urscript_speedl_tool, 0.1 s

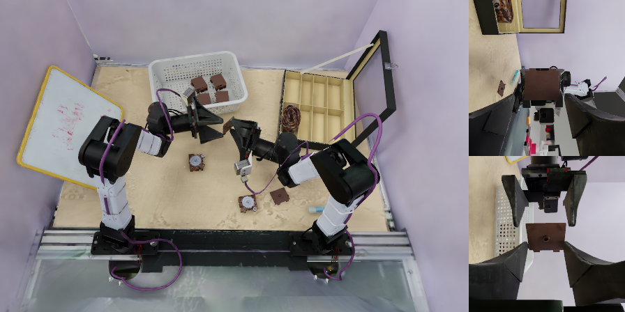R 31 795 515, -93 0 36, 0 -100 -1, 56. L -13 795 520, 98 -1 22, -2 -100 1, 78. Camera 975, 4 89 46, 100 -4 0

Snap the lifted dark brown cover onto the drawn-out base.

speedl(in_tool([0.000, 0.000, 0.000, 0.00, 0.00, 0.00]), a=5) # right
rq_move(214) # right
speedl(in_tool([-0.003, 0.000, 0.004, 0.00, 0.00, 0.00]), a=5) # left
rq_move(31) # left
